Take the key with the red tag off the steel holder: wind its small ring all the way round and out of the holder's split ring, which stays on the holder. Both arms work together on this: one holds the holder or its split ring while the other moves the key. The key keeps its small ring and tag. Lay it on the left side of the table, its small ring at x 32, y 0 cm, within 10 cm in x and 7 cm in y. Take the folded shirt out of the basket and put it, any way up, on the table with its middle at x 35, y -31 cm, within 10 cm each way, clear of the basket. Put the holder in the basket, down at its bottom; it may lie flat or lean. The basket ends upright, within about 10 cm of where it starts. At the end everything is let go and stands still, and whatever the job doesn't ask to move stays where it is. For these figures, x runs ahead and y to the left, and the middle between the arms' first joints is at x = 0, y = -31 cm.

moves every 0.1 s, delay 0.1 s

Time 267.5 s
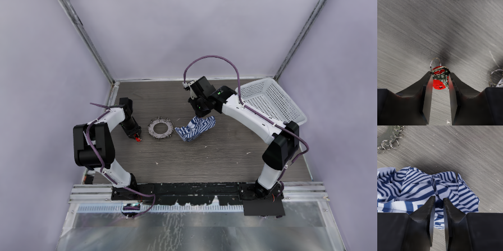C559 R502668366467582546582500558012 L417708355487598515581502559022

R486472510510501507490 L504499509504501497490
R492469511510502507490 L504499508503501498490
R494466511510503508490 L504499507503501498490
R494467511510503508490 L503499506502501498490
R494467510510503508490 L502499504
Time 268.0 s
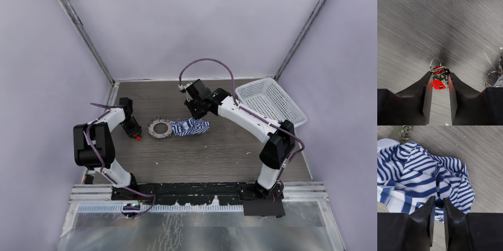C559 R499670366466582546581500559012 L418709356488598517582500558022

R495468509509502507490 L501499503
R496470507508502506490 L501499502
R497473504506501506490 L500499502
R499479501504500504490 L500499502
R500490498 L499499502
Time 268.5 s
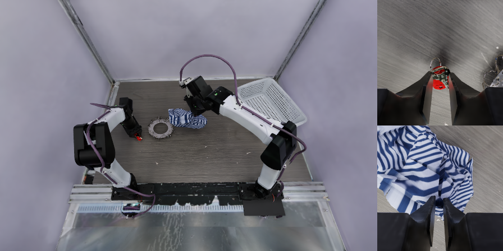C559 R497663369463577553582500557012 L418709357490598518582498557022

L499499501
R501508498 L499498502
R501509498498499498490 L500498502
R501509498498500498490 L500498502
R501509498498500498490 L499498502
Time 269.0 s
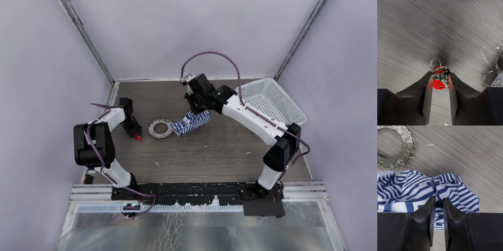C559 R497659369461574555582501557011 L418709357490598517582498557022

R501509498 L499498501
R501509498
R501509498
R501509498
R501508499
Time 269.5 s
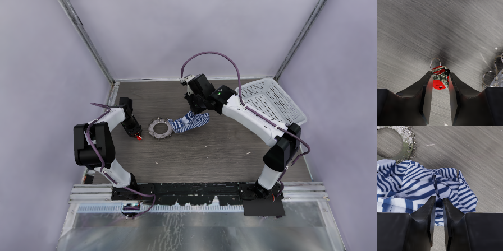C559 R497659368461574555582501557011 L418709357490598518582498557022

R501507499
R501505500
R500504501
R500504501
R500503501
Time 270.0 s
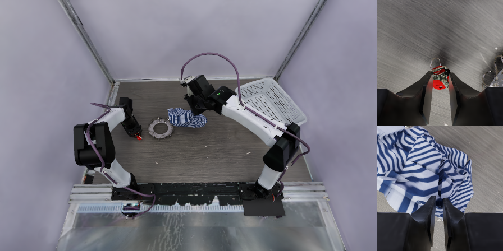C559 R497661368462575554582500557011 L418709357490598518582498557022

hold
hold
hold
hold
hold
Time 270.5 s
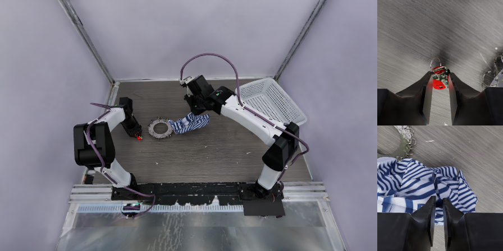C559 R497662368463576553582500557011 L418709357490598518582498557022

hold
hold
hold
hold
hold
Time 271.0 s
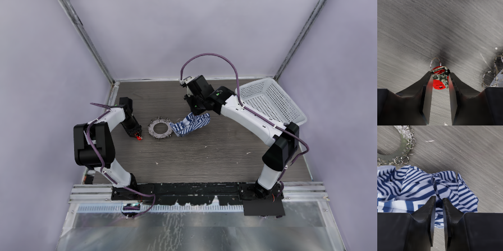C559 R497662368463576553582500557011 L418709357490598518582498557022

hold
hold
hold
hold
hold
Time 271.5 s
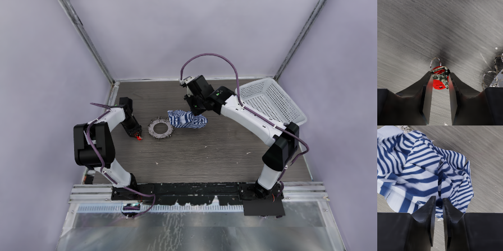C559 R497662368463576553582500557010 L418709357490598518582498557022

hold
hold
hold
hold
hold
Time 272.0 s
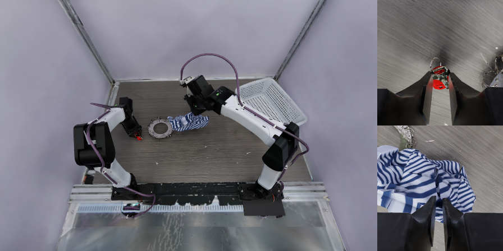C559 R497662368463576553582500557010 L418709357490598518582498557022

hold
hold
hold
hold
hold
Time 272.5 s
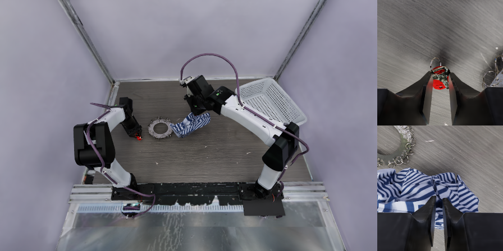C559 R497662368463576553582500557010 L418709357490598518582498557022

hold
hold
hold
hold
hold
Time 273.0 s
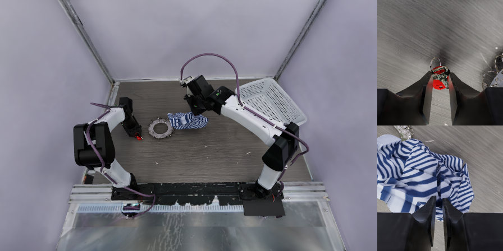C559 R497662368463576553582500557010 L418709357490598518582498557022

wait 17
R505505500499499499491 L500502500
R509511501498499499491 L500504500
R516521501496499497491 L500506500
R521525501496499497491 L500508500
R525527502495498497491 L500510500
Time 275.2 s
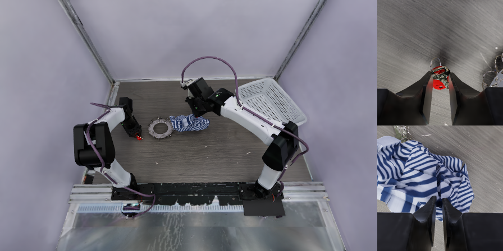C559 R500668368466579551583500556009 L418709357490598518582498557022

R525527502496497498491 L500512500
R521529502495497498491 L500512499
R517533502495496498491 L500512498
R511538500493496497491 L501512496
R508545499492496495492 L501512495
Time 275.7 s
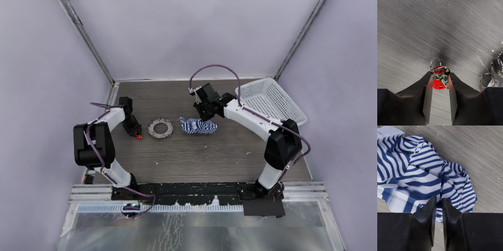C559 R510681369471584545584500555009 L418709358490597520582497557022

R505549499490496494492 L501512495
R504554498489496493492 L500512495
R505551496489497493492 L500511495
R507545494489498494492 L500509496
R507532493491498496492 L500506498
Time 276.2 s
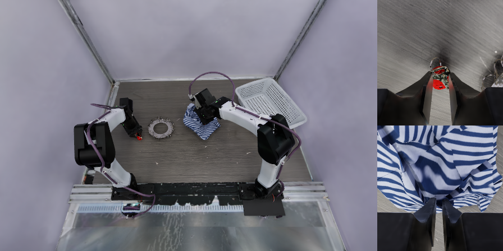C559 R511694370474588540583499556009 L418710357490598519582498557022

R506525491492498496492 L500503499
R506519491493498497492
R506518491493498497492
R506518491493498497492
R506518491493498497492
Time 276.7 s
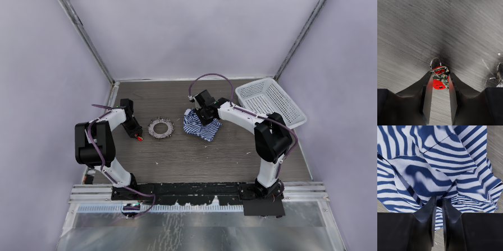C559 R511697371475589539583499556009 L418712357490598518582498557022

R506517491493498497492
R506515492494498496492
R506512492495499496492
R507510493496500496492
R507509494496500496492
